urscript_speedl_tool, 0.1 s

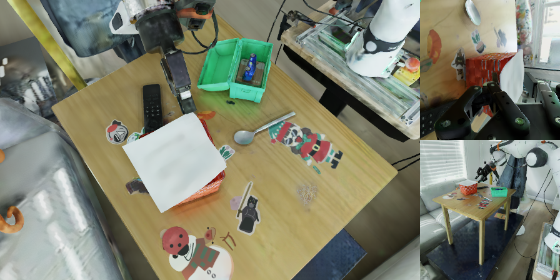R -41 435 282, 33 54 -78, 19 -84 -50, 44. Camera 550, 0 90 44, 100 0 0

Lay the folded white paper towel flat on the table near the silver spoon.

speedl(in_tool([0.000, 0.000, 0.000, 0.00, 0.00, 0.00]), a=5)
rq_move(129)
